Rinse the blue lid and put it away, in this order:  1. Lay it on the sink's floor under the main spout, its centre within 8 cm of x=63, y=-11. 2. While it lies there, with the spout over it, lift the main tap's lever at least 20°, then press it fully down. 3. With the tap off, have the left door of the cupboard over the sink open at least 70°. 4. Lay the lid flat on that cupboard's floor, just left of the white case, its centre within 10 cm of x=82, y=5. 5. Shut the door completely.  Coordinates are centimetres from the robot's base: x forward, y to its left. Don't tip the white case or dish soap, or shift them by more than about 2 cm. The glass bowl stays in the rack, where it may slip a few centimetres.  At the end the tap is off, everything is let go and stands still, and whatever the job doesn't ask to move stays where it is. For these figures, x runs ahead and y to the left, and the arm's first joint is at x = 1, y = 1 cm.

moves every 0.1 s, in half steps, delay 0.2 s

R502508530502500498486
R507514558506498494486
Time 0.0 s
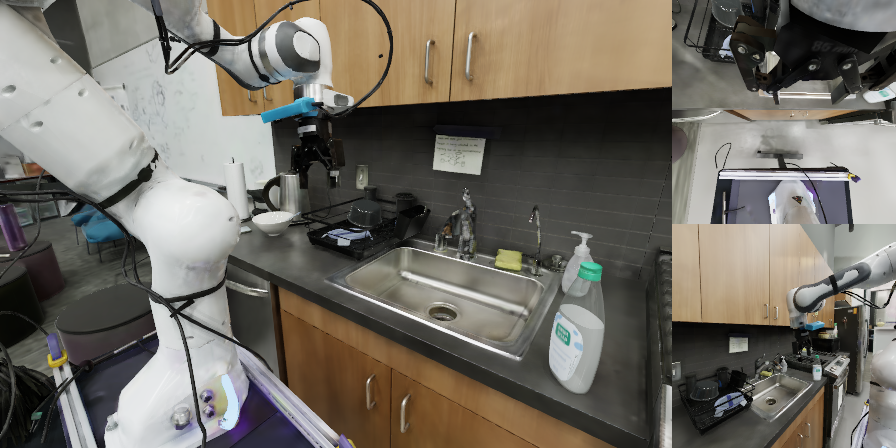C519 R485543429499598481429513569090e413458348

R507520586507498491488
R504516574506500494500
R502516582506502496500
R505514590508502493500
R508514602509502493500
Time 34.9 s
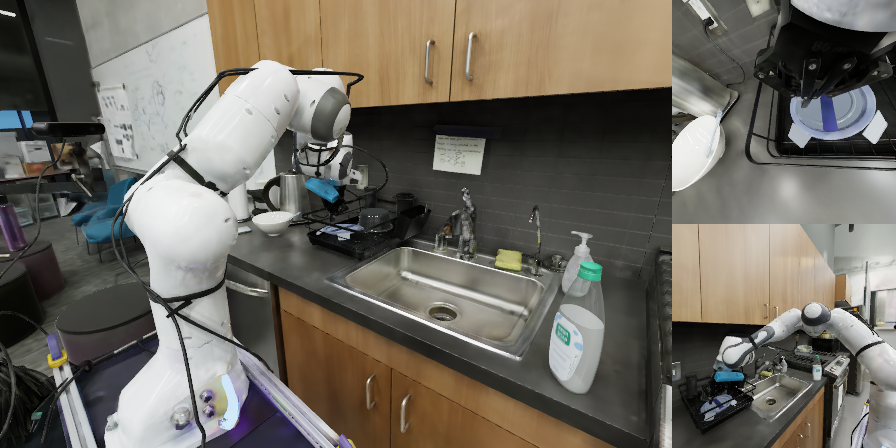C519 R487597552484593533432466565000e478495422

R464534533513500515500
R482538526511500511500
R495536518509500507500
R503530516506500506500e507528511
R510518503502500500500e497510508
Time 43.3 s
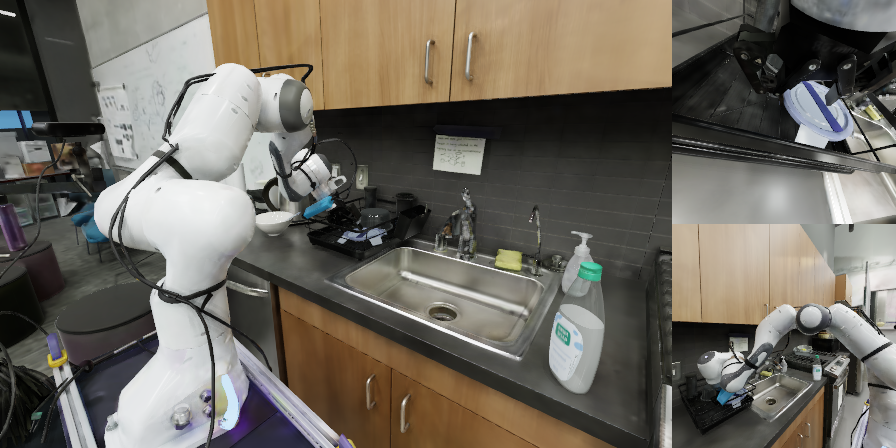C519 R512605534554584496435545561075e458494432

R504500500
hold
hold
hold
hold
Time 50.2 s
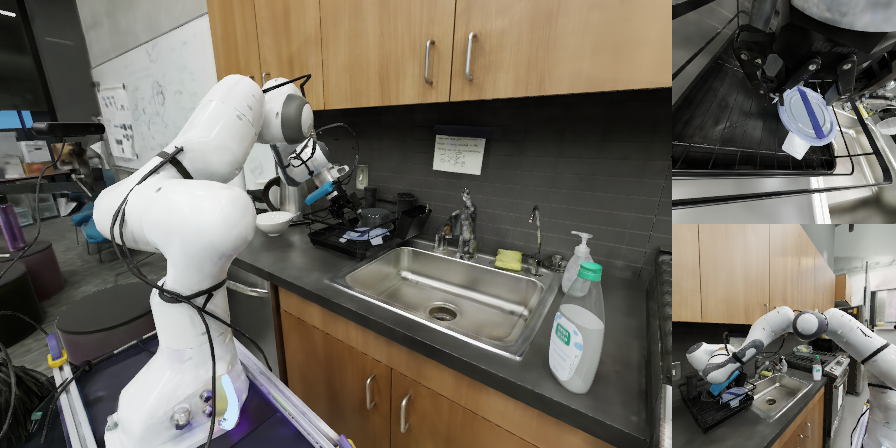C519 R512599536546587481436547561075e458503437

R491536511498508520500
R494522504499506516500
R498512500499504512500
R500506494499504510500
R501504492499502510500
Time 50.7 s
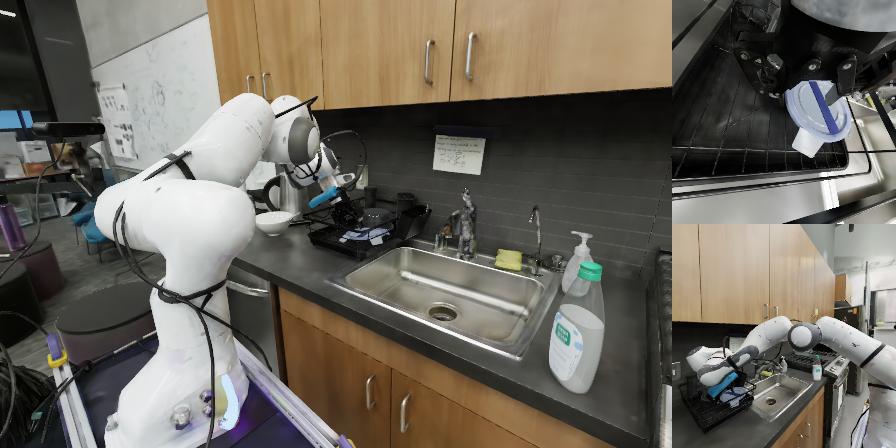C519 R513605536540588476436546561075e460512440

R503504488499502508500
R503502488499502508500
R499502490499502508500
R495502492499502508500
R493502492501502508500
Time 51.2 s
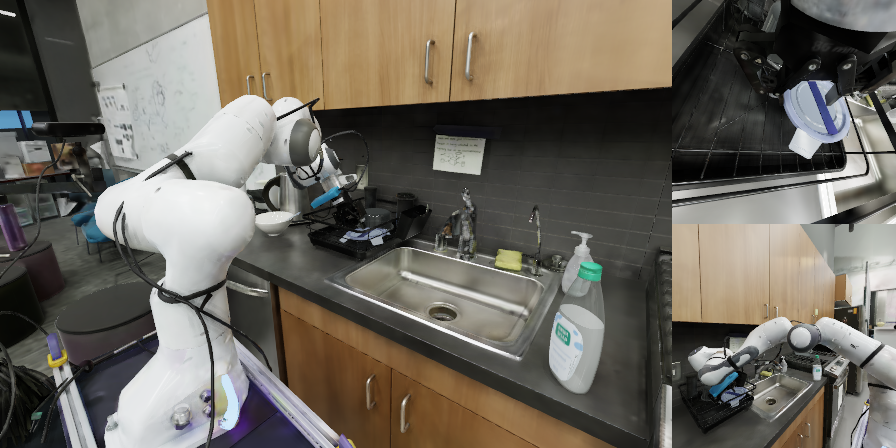C519 R515605535540588475436546561075e461512440

R493502492501502508500
R493502492501502508500
R493502492500502506500
R496502494500502506500
R496500496
R496498496
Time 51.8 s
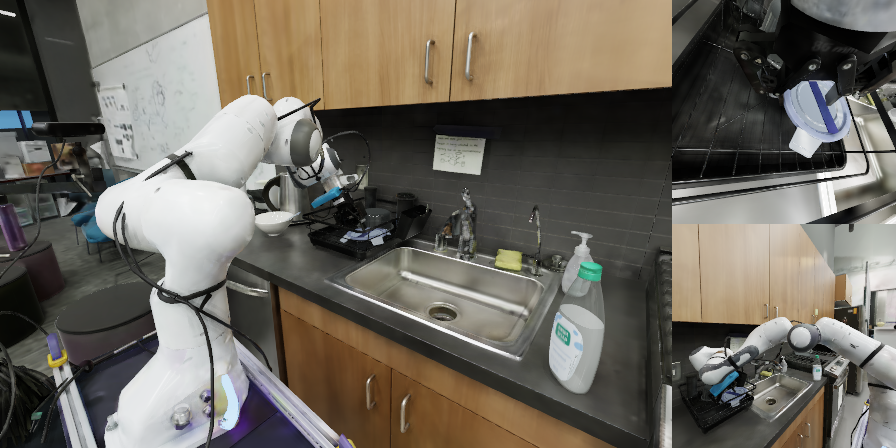C519 R515606535538589475435545562075e461512439

R496498496
R498498498
R498498498
R498498498
R498498498
R498498498
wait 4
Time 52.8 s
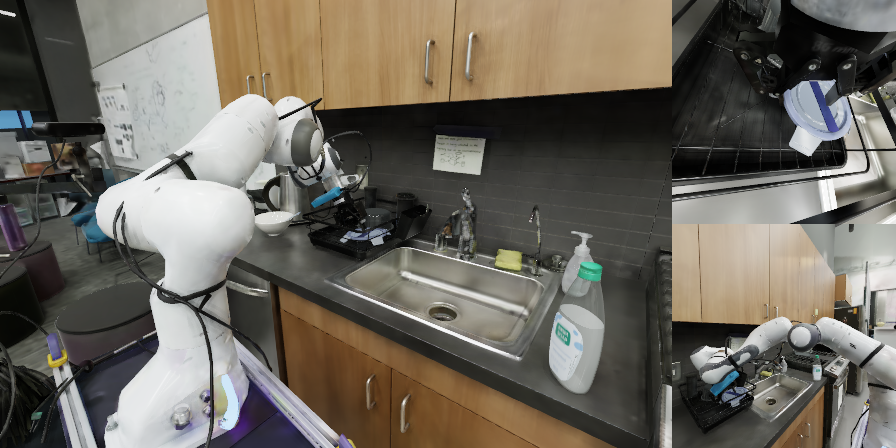C519 R514606534536590474435544562075e462512439

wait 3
R502492500498500498500
R504484498
R504476498496500494500
R506470496496500494500
R510466495493500492500
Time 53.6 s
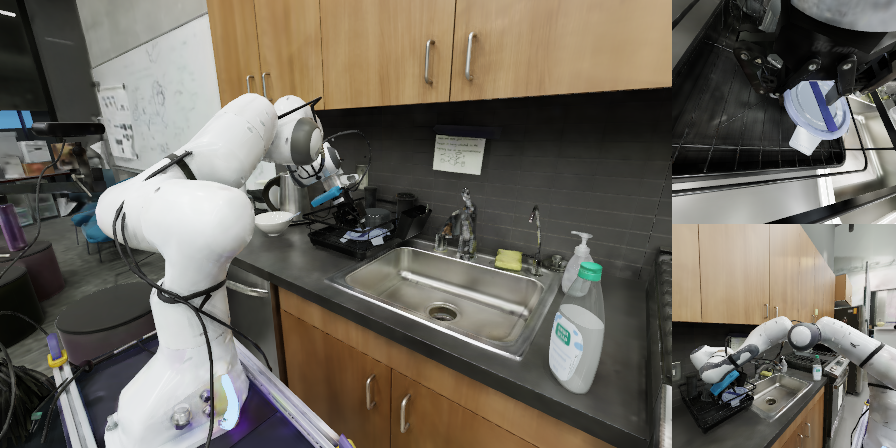C519 R513604534536589474435544562075e461511439

R514466495493500491500
R518466495493500491500
R522468496493500491500
R524476498493500491500
R526482500495498490500
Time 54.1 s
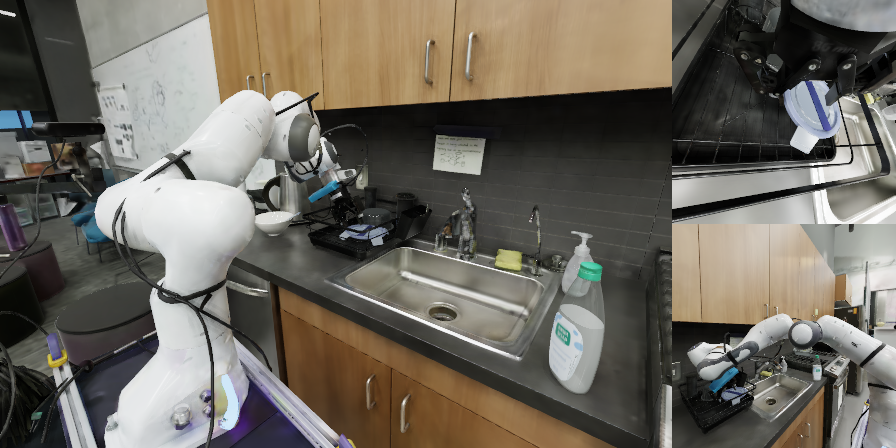C519 R512599533537589472436546561075e460509439

R526490500495498490500
R526494500497498490500
R526494500497498490500
R526494500497498490500
R524494500497498492500
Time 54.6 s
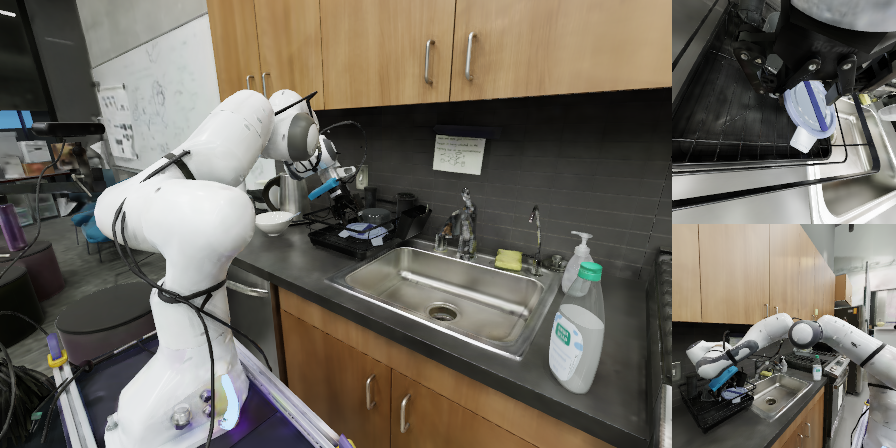C519 R512598533538588471436547560075e460509439

R518498501498500494500
R510502501
R506506504
R502508504
R500508504
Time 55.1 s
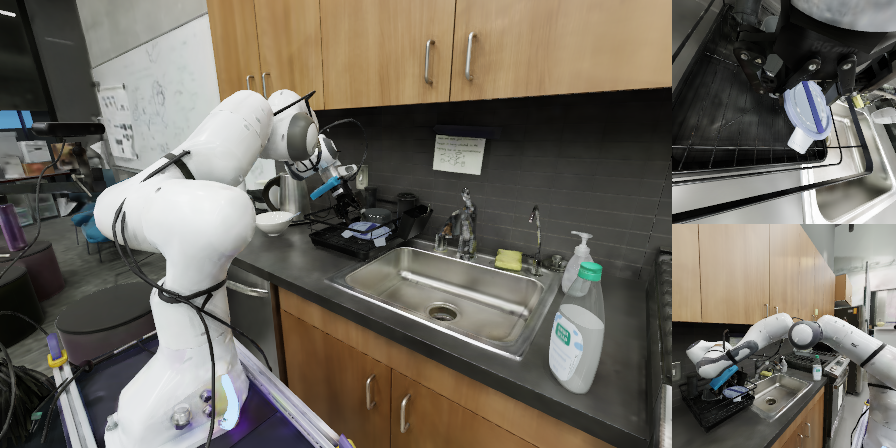C519 R515596533541586470437550560075e459510439

R498508502
R498506502
hold
hold
hold
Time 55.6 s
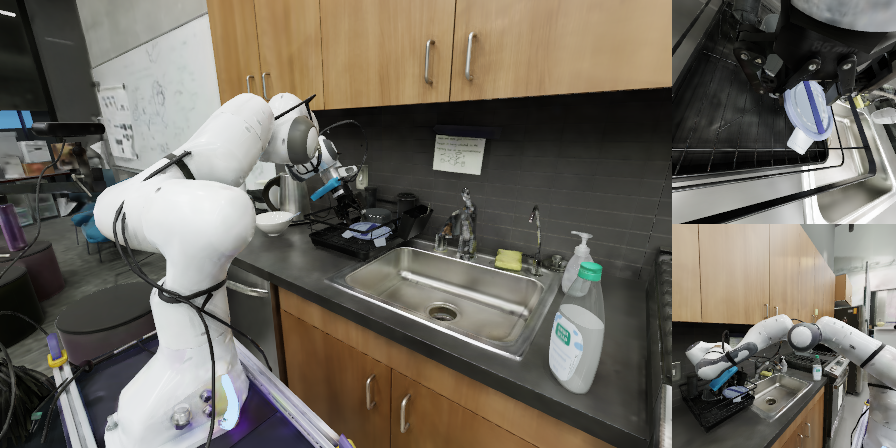C519 R516598533541586470438551559075e459511440

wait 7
R496494500
R496490502
R494488502500500500500
R492488505
R490490505
R491492507
R491494507
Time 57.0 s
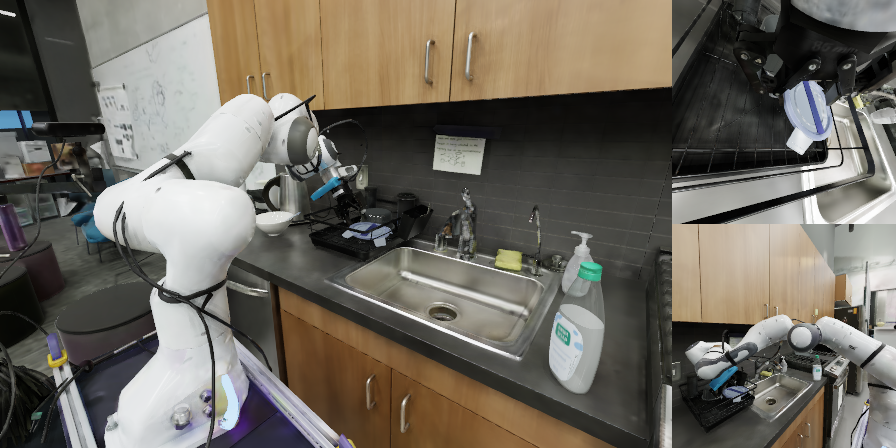C519 R515596533541586470438551559075e459512440

R492496505
R494498504
R494500504
R496500504
R496500504
R496500502
R496502502
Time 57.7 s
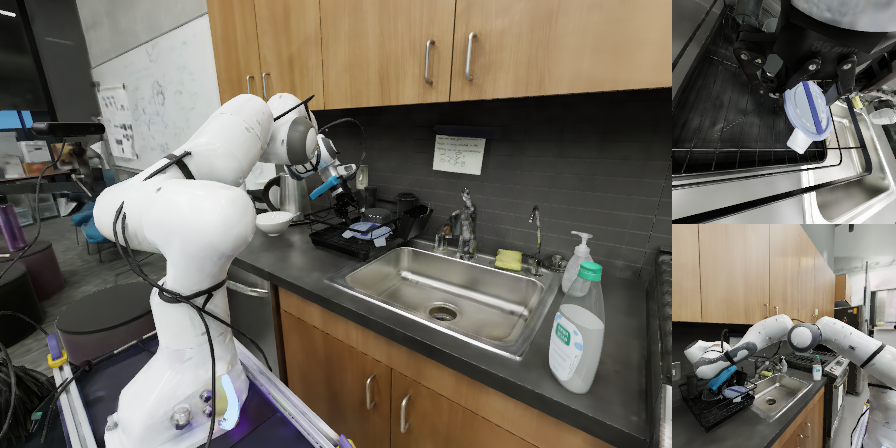C519 R515596534542586470438551559075e459512440

hold
hold
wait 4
R497500516505488490500
R495502535510478477500
R495516539506474471500
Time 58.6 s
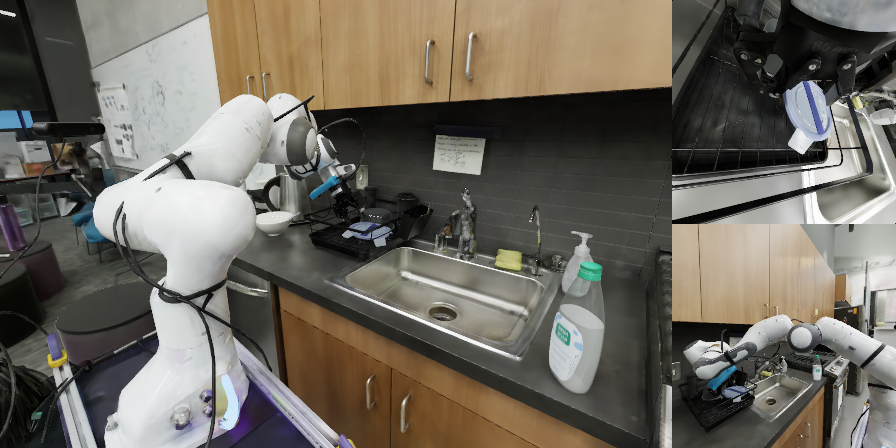C519 R514596534542586470438551559075e458512441

R494526529497478468500
R504528506492488471500
R518530495490496475500
R531520486490500481500
R540508479493502483500
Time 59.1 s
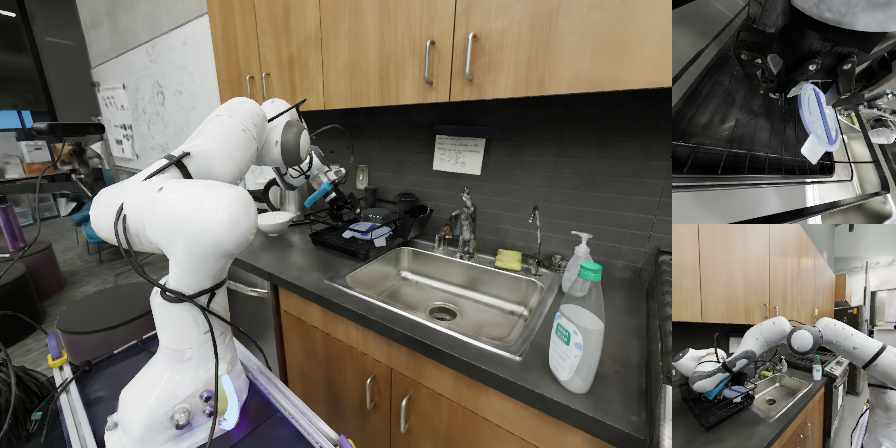C519 R512601539557578474439562549075e454514442

R542492479495502484500
R542484477495502484500
R534468477495500484500
R528458480495500484500
R526444478494494478500
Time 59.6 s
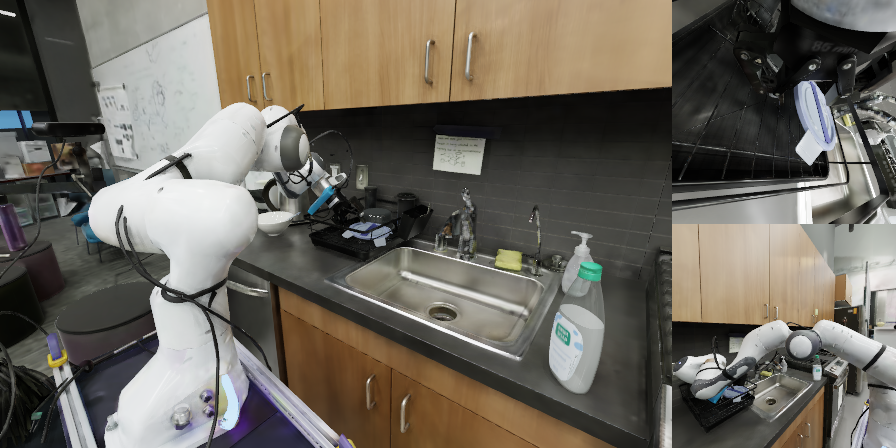C519 R518601536561573470443567547075e453516443

R524432476496488472500
R526424468495480462500
R525426460497474458500
R521446460499480468500
R513466461501486482500
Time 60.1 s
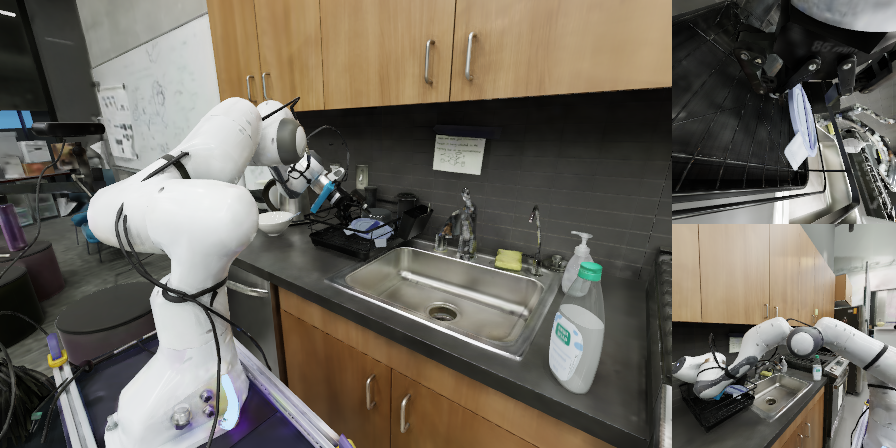C519 R523591535576559474452579540075e451511442

R511480463501492492500
R510488469502496496500
R508492475504496496500
R505494482504496496500
R500500480
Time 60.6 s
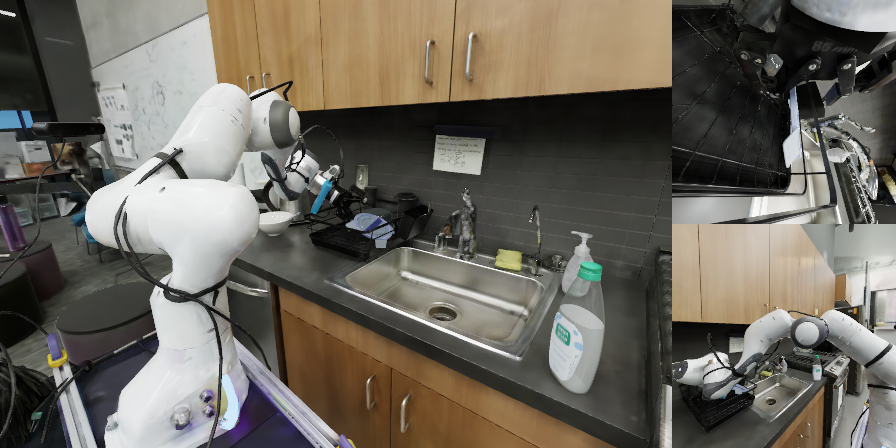C519 R524587533580555476455581538075e449504440

R496510478
R494520476
R494524480
R497522488
R500514496
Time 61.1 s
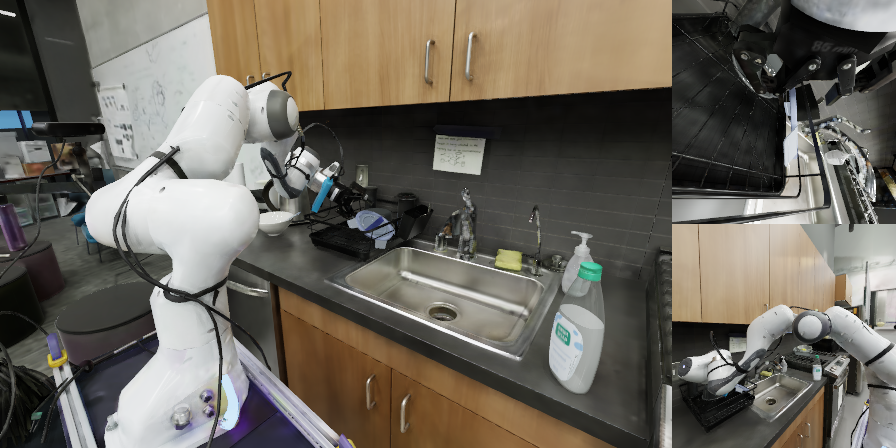C519 R524586531581555478456581539075e449500438

R500504502
R502500506
R502498506
R502498506
R502498506
R502498506
R502498506
R500500506
R500502504
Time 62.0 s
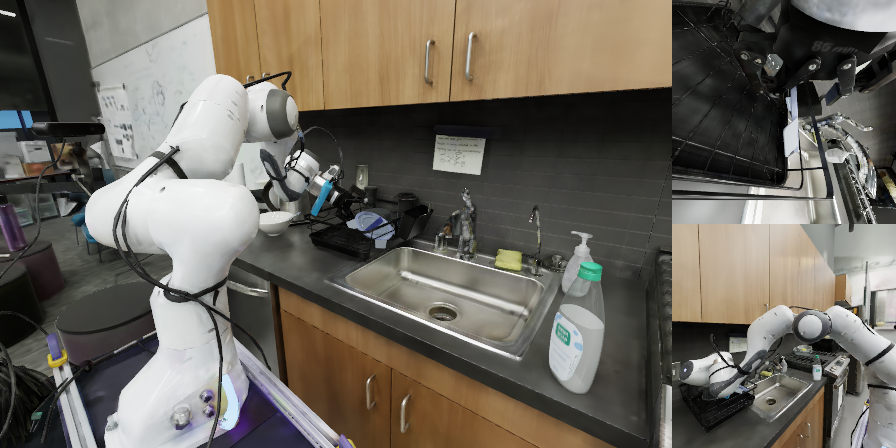C519 R524587530581554478456581538075e449500438

R500504502
R500504502
R500506502
R492508505498500502460
R487510507498500502460
R481512510498500502460
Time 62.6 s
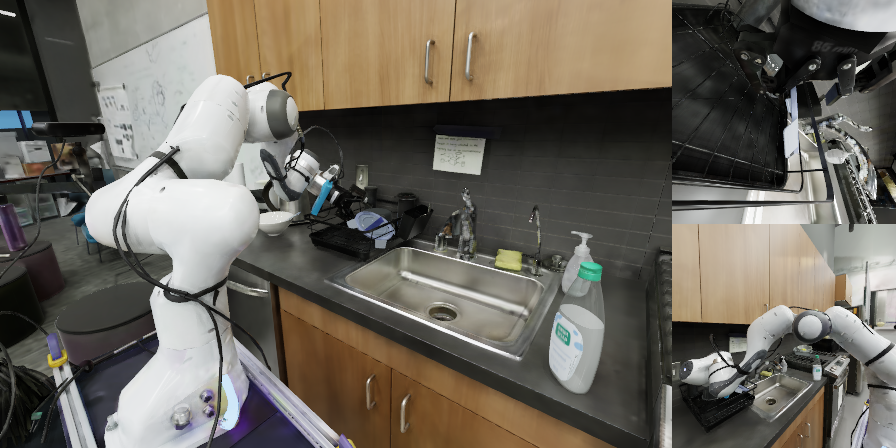C519 R524587531581554478456581538072e449500438

R479516510498502502460
R479518510498502502460
R481518508498504502460
R484514503498504502470
R488510499498504502478
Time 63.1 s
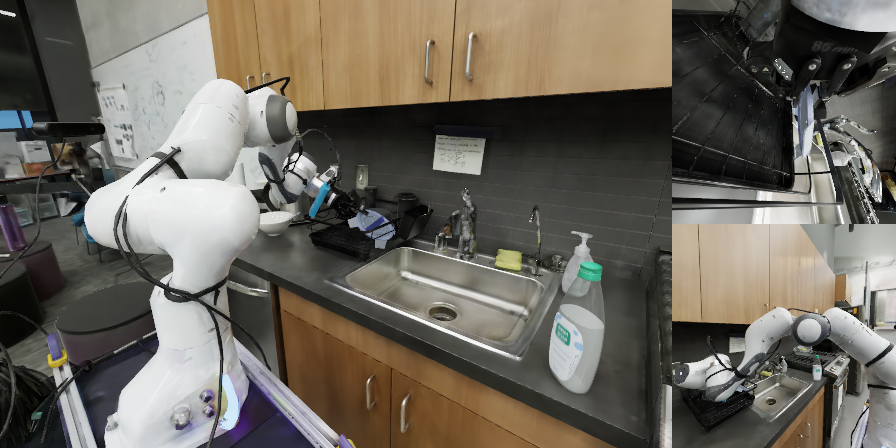C519 R521590533582554480455581537022e448503439

R479498508500504502479
R469486518500504504479
R460476527
R454468530498504504490
R454458530498506506490
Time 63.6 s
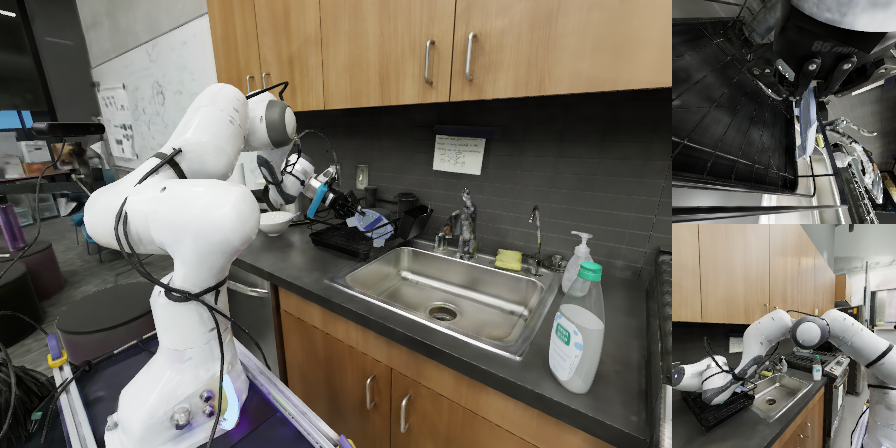C519 R519588537582553480456582538022e446505441

R456450528499508508490
R467426519505510514490
R477404508509512517490
R486388499514512521490
R489374489516514523490
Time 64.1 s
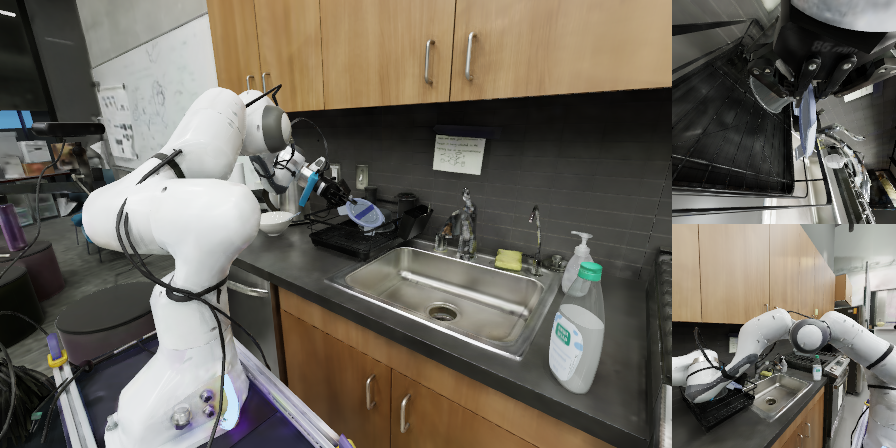C519 R512575543581555480456579543022e444505441

R489408485510510521490
R488446481503506516490
R488484481499504512490
R488506481497504510490
R488512481497504510490
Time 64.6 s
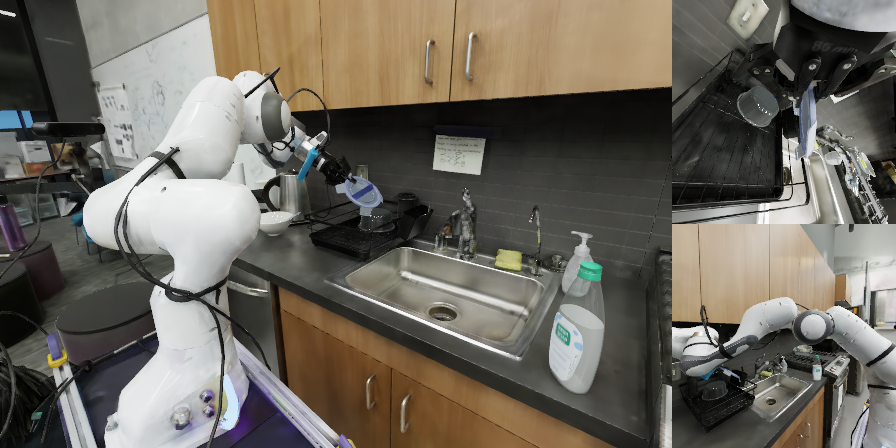C519 R512560544577561482454574550022e445500439

R491510483497504510490
R493506485497502508490
R497500488
R497496492
R498494494
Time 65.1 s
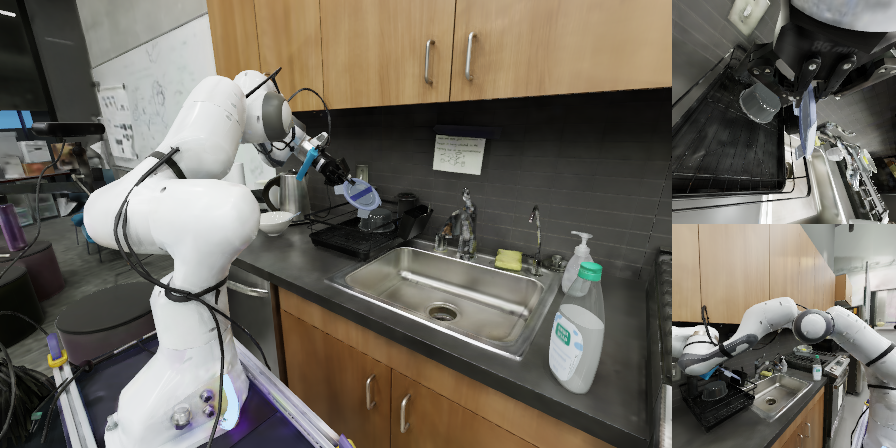C519 R511562542575563480452572549022e445500439

R498494496
R498496496
hold
hold
hold
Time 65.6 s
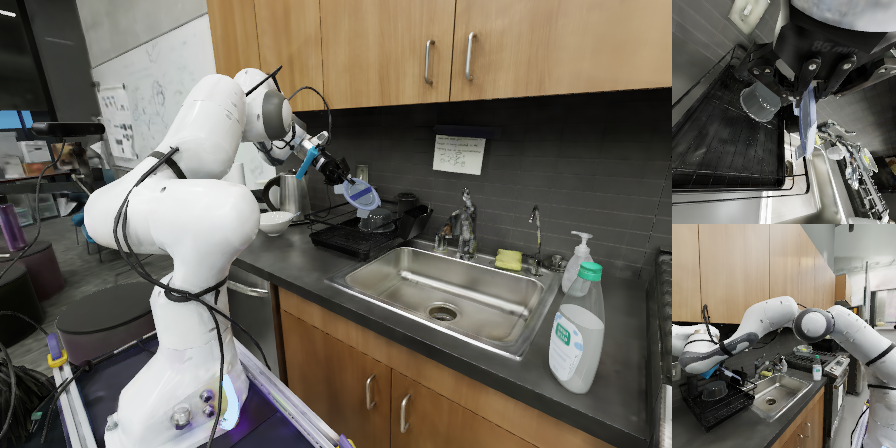C519 R511561542574564479451572549022e445499438

hold
hold
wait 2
R512498475504502500490
R522496448
R532494423506504502490
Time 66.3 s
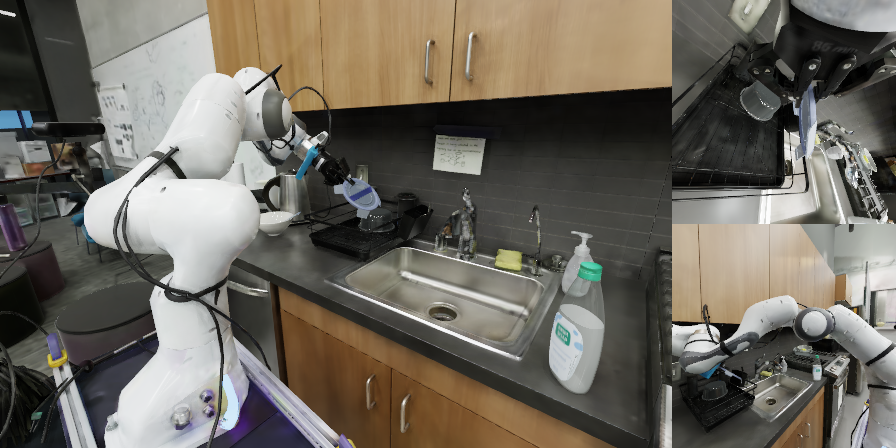C519 R511562541574564479451573549022e446497437

R529492432506504502490
R530490423508504501490
R528494418508504501490
R527496410510504501490
R520498428508504501490
